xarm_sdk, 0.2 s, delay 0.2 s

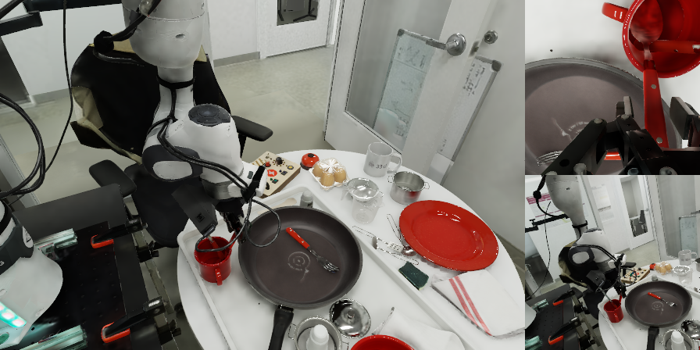R 416 43 125, 11 0 -99, -12 99 -1, 41. Camera 213 -458 751, 37 68 -64, 88 -48 0
arm.set_servo_cartesian([415.7, 43.2, 124.7, -179.5, 6.1, -173.3])
arm.set_gripper_position(396)

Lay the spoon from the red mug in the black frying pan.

arm.set_servo_cartesian([414.5, 44.7, 125.0, -179.8, 5.7, -173.4])
arm.set_gripper_position(400)
